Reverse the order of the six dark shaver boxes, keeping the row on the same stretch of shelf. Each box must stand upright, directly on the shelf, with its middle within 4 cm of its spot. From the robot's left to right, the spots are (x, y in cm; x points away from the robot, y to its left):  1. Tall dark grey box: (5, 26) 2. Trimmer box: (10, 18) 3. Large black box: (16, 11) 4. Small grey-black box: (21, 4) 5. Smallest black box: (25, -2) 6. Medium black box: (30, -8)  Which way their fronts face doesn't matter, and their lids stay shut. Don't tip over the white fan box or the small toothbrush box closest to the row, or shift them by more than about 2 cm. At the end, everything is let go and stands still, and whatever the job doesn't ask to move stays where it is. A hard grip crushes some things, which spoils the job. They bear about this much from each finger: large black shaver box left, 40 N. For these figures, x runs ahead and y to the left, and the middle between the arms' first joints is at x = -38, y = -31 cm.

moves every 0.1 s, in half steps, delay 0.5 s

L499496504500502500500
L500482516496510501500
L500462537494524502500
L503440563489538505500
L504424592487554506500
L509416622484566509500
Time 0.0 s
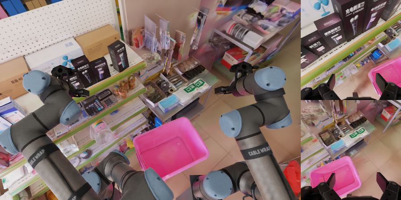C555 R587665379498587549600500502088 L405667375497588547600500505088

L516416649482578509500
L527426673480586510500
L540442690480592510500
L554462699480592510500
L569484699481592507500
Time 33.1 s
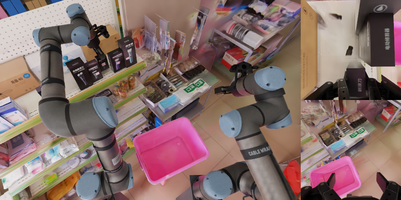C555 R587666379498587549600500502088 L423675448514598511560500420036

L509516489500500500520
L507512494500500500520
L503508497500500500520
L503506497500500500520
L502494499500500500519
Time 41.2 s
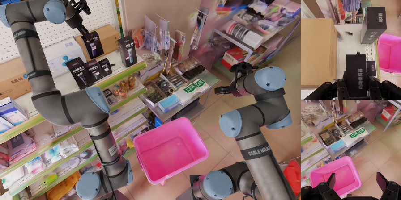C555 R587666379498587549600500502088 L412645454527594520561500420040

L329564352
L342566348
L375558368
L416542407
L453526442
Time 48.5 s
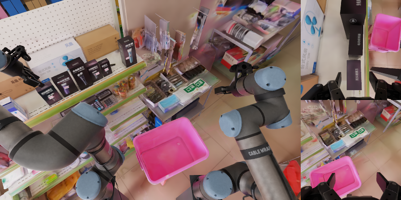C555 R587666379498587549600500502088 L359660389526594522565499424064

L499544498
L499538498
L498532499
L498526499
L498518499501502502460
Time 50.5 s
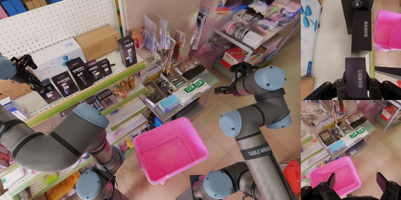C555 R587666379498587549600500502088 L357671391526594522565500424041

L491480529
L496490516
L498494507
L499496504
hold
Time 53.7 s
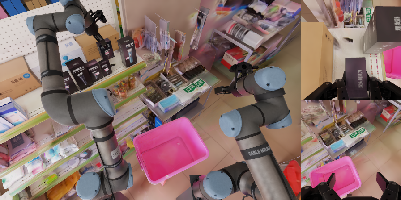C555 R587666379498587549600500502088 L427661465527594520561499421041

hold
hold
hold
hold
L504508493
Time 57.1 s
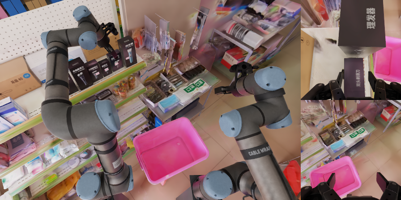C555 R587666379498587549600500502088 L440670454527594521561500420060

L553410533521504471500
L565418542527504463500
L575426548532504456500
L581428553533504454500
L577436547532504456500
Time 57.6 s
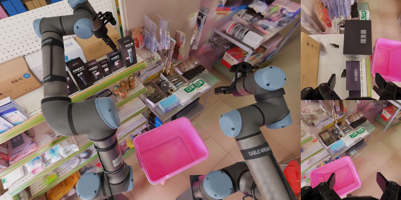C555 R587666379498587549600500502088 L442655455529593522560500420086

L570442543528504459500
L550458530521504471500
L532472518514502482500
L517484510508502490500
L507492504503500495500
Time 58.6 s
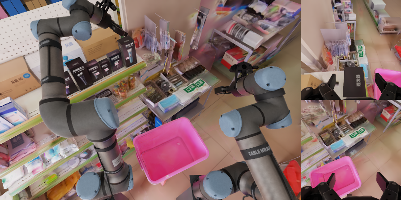C555 R587666379498587549600500502088 L459638465557571540557500418086

L500524500
L501534502
L502542501
L502546501
L504548501
L504550501
L504550501
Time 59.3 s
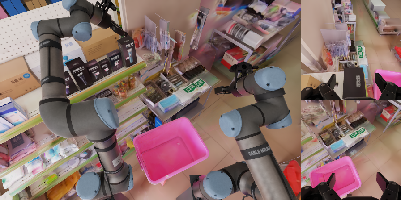C555 R587666379498587549600500502088 L459639466558571541558500418086

L504550501
L504550501
L504550501
L504550501
L504544499
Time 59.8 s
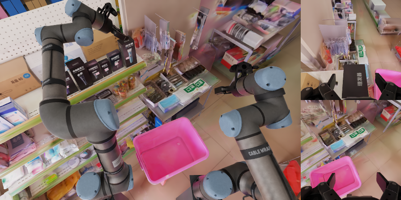C555 R587666379498587549600500502088 L459646466558571541558500418086

L504538499
L504532499
L502528499
L502520499500502500460
L502514499500502500460
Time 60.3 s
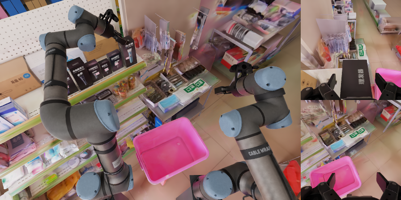C555 R587666379498587549600500502088 L459653466558571541558500418086

L502508499500502500460
L502504499
L502504499500500500460
L502504499500500500460
L497496505500500500460
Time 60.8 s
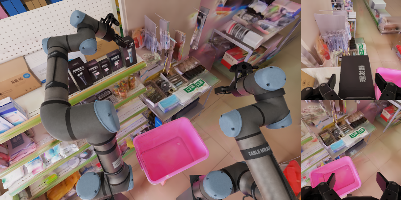C555 R587666379498587549600500502088 L459658466558571541558500418086

L494488510500500500460
L483474528
L471462545
L452442567
L440430585
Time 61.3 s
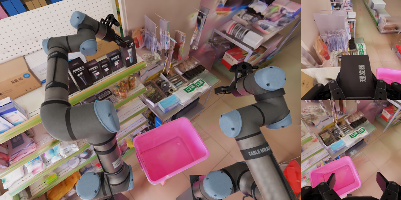C555 R587666379498587549600500502088 L459658466558571540557500418063

L420416570
L405408547
L395406504500496500490
L388406470
L385408444500494500490
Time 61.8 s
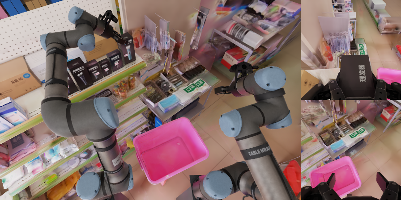C555 R587666379498587549600500502088 L456654471558571540557500418063

L385408428
L395412427
L406418430500496500490
L432440448
L457460464
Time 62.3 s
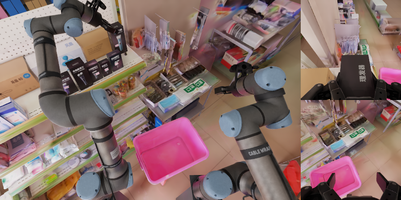C555 R587666379498587549600500502088 L441640475558571541558499419063

L476476480
L489486489
L495490495
L499492496
L499494498
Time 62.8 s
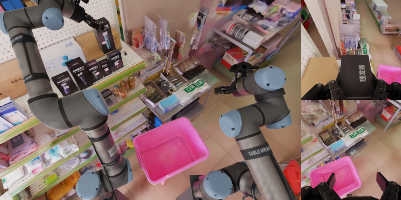C555 R587666379498587549600500502088 L427630466557571542560499420063

L499496498
hold
hold
hold
hold
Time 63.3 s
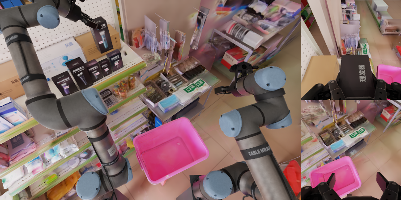C555 R587666379498587549600500502088 L425628465557571542560499420063

hold
L489504499
L457514487501498502490
L409528469499498504490
L354544445498498507490
L305560415496498507490
L265570384494498508490
L311558400495498505490
L300562374495500504490
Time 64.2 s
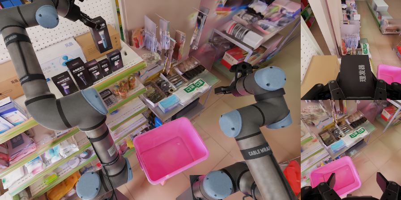C555 R587666379498587549600500502088 L422628464556571542560500420063

L295564351
L338552377
L330554349
L334554332499500498490
L334556311501502496490
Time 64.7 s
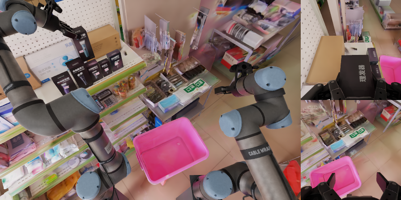C555 R587666379498587549600500502088 L396636452553574542561501421063

L373544348
L390540348504502493490
L410532359504500493490
L423528370506500492490
L442522394505500495490
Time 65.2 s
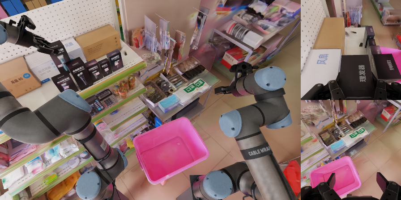C555 R587666379498587549600500502088 L366645428553574541561500421063

L463516427
L480510456
L490506478
L495504489
L498502494
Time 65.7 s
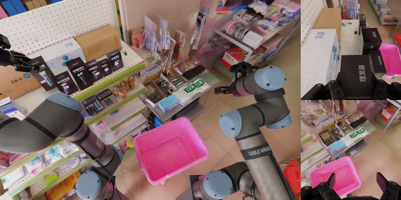C555 R587666379498587549600500502088 L350650406556572542560500420063

hold
hold
hold
hold
hold
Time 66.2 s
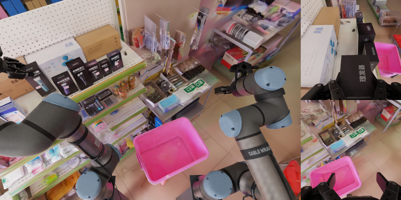C555 R587666379498587549600500502088 L348651401556571543560500420063

hold
L504506491
L509510481
L513514472
L514518467
L517518462
L519518462
L520518461
L520518461
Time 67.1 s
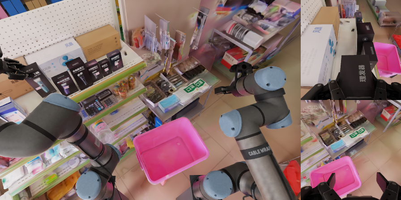C555 R587666379498587549600500502088 L348652400557571543560500420063

L522518461
L523520463
L519516470
L513516478
L508516485
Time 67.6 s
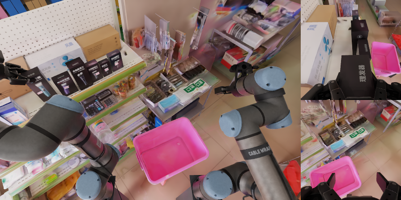C555 R587666379498587549600500502088 L352655394557571543560500420063

L504512493500500500520
L503510495500500500520
L499506498500500500520
L500504500500500500520
L498494501500500500519
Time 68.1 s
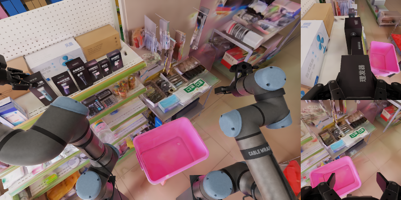C555 R587666379498587549600500502088 L354657389557571543560500420063

L498484501
L500460500
L499438498
L513416480
L527402462
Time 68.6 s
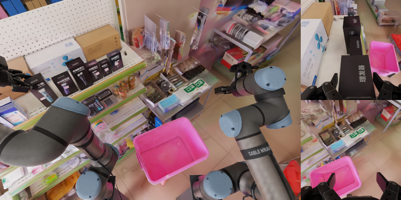C555 R587666379498587549600500502088 L355658388557571543560500420080

L546398440
L559398422
L563408419
L561418421
L544442442
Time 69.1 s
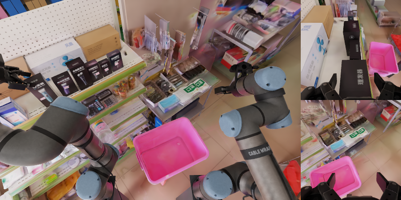C555 R587666379498587549600500502088 L356650387557571543560500420082

L529462463
L515478479
L508488490
L503494495
hold
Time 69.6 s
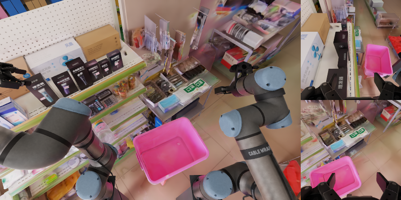C555 R587666379498587549600500502088 L364636376557570542560499420082

L499502502
L497504505
L497504505
L497504505
L499504502
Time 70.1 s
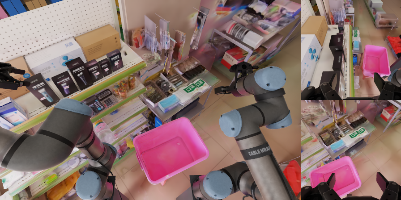C555 R587666379498587549600500502088 L366633373557571543560500420082

L499504502
hold
hold
hold
hold
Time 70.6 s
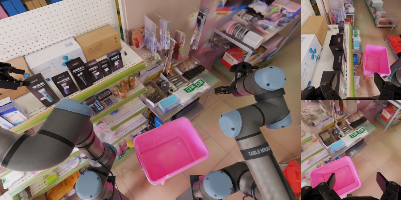C555 R587666379498587549600500502088 L366633373556571543560500420082

hold
hold
hold
hold
hold
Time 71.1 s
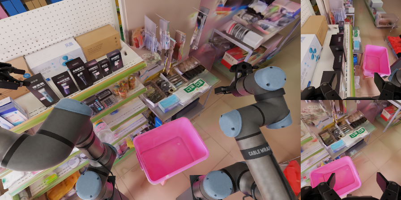C555 R587666379498587549600500502088 L366634374557571543560500420082

hold
hold
hold
hold
hold
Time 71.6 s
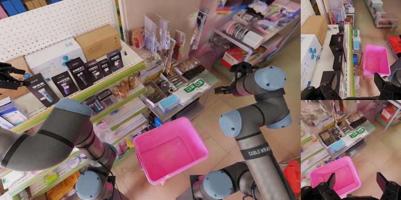C555 R587666379498587549600500502088 L366634373557570542560499420082

hold
hold
hold
hold
hold
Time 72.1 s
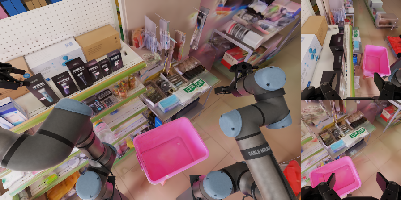C555 R587666379498587549600500502088 L366634373557570542560499420082

done
